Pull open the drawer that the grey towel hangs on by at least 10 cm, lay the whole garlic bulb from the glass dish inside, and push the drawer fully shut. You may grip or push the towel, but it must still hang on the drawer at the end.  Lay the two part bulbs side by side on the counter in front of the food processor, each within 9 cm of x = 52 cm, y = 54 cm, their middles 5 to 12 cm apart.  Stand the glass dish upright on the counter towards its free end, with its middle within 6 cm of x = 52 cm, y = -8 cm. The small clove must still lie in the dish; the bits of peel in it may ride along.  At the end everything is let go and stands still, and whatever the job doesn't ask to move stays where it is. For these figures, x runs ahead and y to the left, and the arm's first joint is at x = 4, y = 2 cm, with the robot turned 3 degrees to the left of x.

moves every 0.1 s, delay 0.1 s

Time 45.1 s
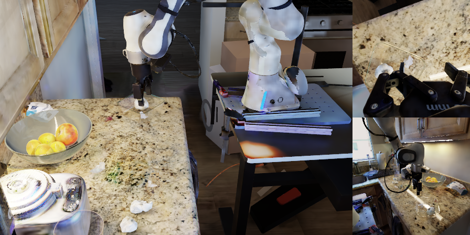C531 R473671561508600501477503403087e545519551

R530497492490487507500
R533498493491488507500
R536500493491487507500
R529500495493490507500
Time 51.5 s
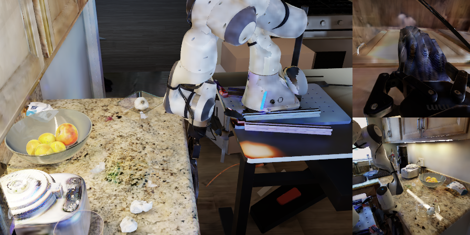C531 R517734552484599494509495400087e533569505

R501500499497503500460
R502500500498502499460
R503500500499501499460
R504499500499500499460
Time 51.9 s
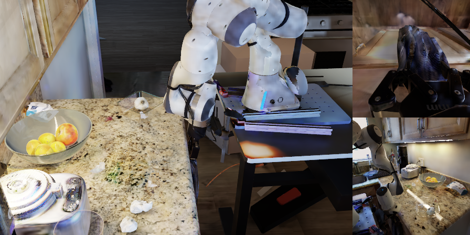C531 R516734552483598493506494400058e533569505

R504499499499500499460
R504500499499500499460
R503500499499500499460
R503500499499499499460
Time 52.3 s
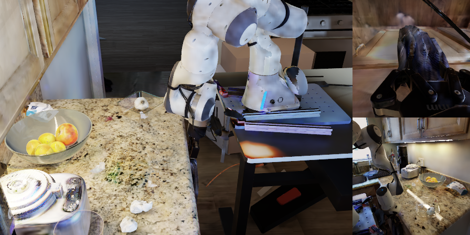C531 R516734551483598493506493400056e533569505

R503500499
R503500500
R503500500
R503500500
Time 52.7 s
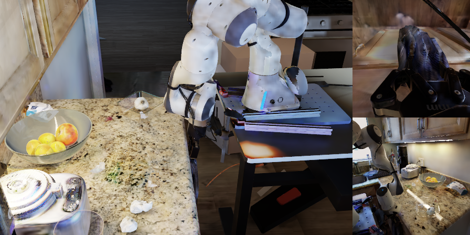C531 R517734551484598492506493400056e533569505

R503500500
R503500500
R502500500
R502500500
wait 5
R508492500501500496490
R513485501501500492490
R521480501502500486490
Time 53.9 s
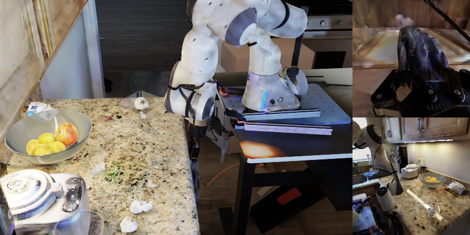C531 R519733551487599491507492401056e532568506

R525476501503500483490
R528476502503500480490
R529477502503500478490
R529479502503500478490e483474531
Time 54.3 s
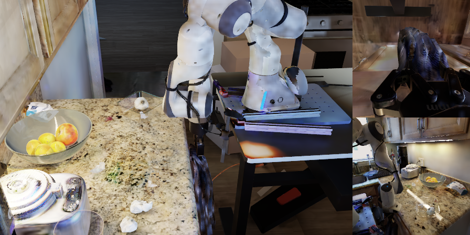C531 R528730552509599493507492401056e528564512

R527481502503500480490e487479526
R524483503503499482490
R523484503503499484490
R515486502503499490490
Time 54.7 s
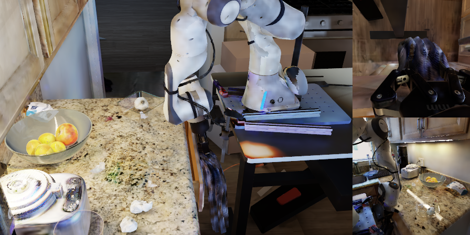C531 R536728552529595493506491401056e524561518

R507487501502500496490
R501488501
R497488501
R496489501
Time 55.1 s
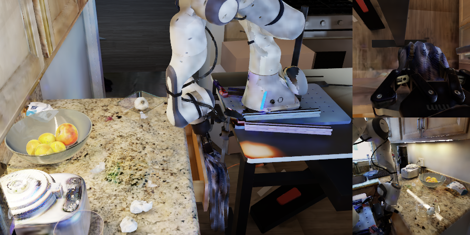C531 R540727552536593495506492400056e523561519

R496489501
R496489501501500502516
R496489501501500502516
R496490501501500502516
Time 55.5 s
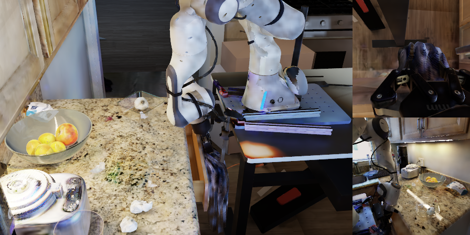C531 R540726553536593495506493400062e523559520

R495493500500500502510
R493501497
R494508498
R496511501
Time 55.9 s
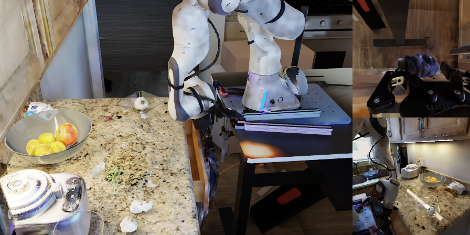C531 R539721552534594495506492400072e525554521

R497512502
R497512502
R498511502
R500509502
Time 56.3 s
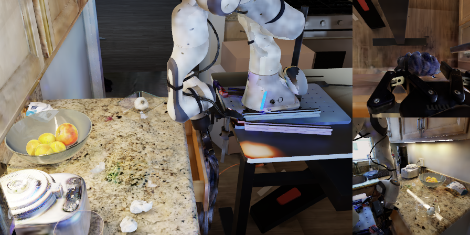C531 R539723552534594495506493400072e524555521

R501505501
R497485500500500502500
R493465499499501505500
R489449499499501508500
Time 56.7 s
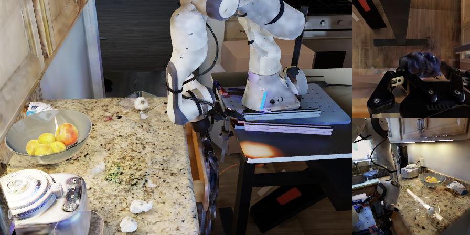C531 R539724553535594496506494400072e524556521

R487436499498501510500
R483443496497501514460
R480453494497501518460
R477469494497500521460
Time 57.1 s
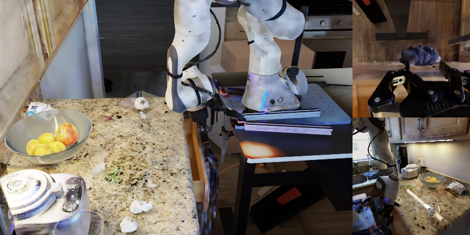C531 R533714554525597495505494400064e528546524

R474480495498499522460
R482487497499498516460
R482491496499498515460
R480494493497499515468
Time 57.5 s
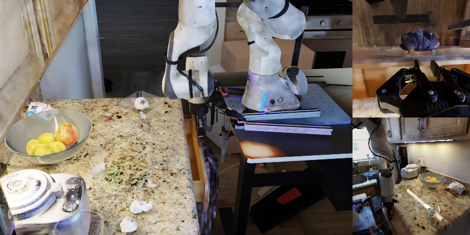C531 R526709554506600495504494400027e533541523

R479495493497499515477
R485496495498498511486
R488497497498498509500e515501484
R490497497498498509500
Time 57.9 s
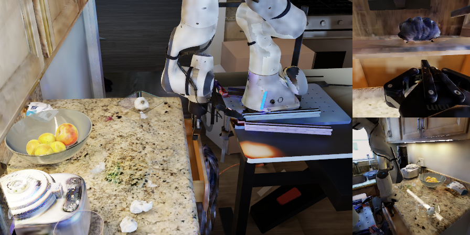C531 R521709553494600493504494400000e536542520

R490497497499498509500
R492497497499498509500
R492497497499498509500
R492497497498499509500
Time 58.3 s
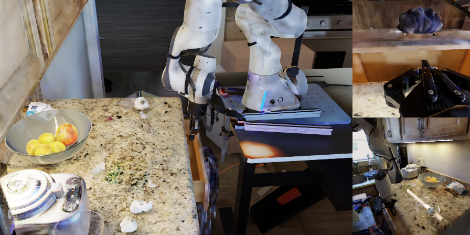C531 R517710553486599493504494400000e538543516

R494496498499499507500
R497496498499498504500
R499495498499498503500
R499495497499498503500
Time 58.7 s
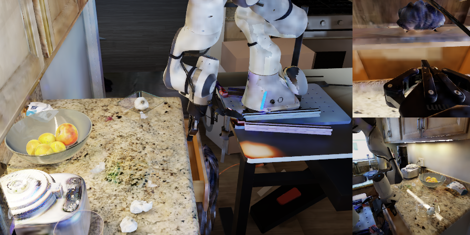C531 R515710553481598493504494400000e539544514

R499494497499498502500
R500495497499498502500
R501495497
R502496497
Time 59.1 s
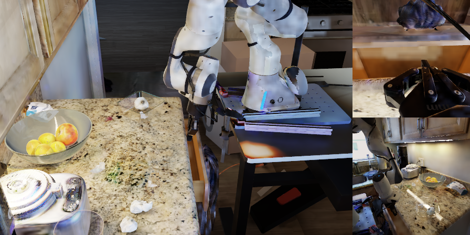C531 R515710553480598493506494400000e540544513

R502496498
R500497498
R499497498
R499497498
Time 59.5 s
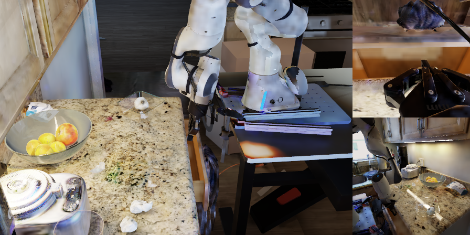C531 R515709553479598493506494400000e541544513

R499497498
R499498499
hold
hold
hold
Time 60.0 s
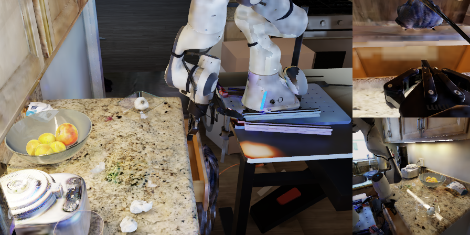C531 R515709552479597492506493400000e541544513

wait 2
R500512501
R500523501
R500527501
R501529502e495535478
R503526503e497531479
